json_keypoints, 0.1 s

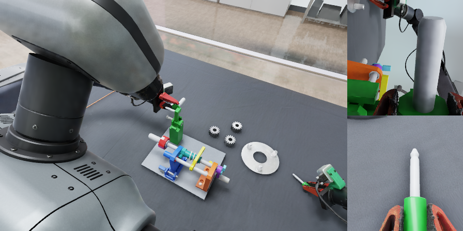R 463 -458 21, 33 62 -71, 87 -50 -4, 14. L 443 50 164, -2 -100 0, 9 0 100, 31. Camera 4 -197 696, 57 33 -76, 50 -87 0
{"right": {"points": [424.2, -533.1, 106.6, 448.7, -450.0, 21.8, 478.2, -466.9, 20.6]}, "left": {"points": [445.2, 170.4, 163.5, 445.1, 50.5, 189.4, 440.3, 50.4, 138.3]}}

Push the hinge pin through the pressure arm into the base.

{"right": {"points": [425.6, -528.2, 140.5, 454.4, -447.9, 55.6, 472.1, -457.2, 55.1]}, "left": {"points": [445.2, 170.4, 163.5, 443.6, 50.5, 173.8, 441.8, 50.4, 153.9]}}
